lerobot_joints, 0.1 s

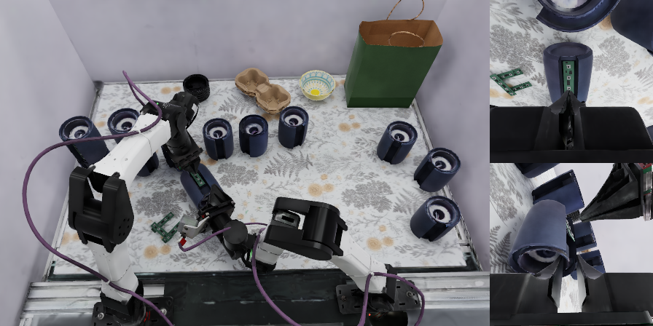R joints 69 130 50 82 38 -68, 293 98 81, 86 52 2, 18 -34 92, 18. L joints -23 109 94 -65 -4 -52, 345 146 121, 20 -1 -98, 49 -87 10, 0. Camera -178 11 952, 54 -1 -84, -6 -100 -3
{"right_j1.pos": 69.4, "right_j2.pos": 130.1, "right_j3.pos": 50.1, "right_j4.pos": 81.6, "right_j5.pos": 38.0, "right_j6.pos": -67.7, "right_grip.pos": 19, "left_j1.pos": -22.5, "left_j2.pos": 108.7, "left_j3.pos": 94.3, "left_j4.pos": -65.1, "left_j5.pos": -4.1, "left_j6.pos": -51.7, "left_grip.pos": 0}

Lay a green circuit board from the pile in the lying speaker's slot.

{"right_j1.pos": 69.4, "right_j2.pos": 130.1, "right_j3.pos": 50.1, "right_j4.pos": 81.6, "right_j5.pos": 38.0, "right_j6.pos": -67.7, "right_grip.pos": 0, "left_j1.pos": -22.6, "left_j2.pos": 110.1, "left_j3.pos": 94.6, "left_j4.pos": -65.0, "left_j5.pos": -4.3, "left_j6.pos": -51.8, "left_grip.pos": 0}
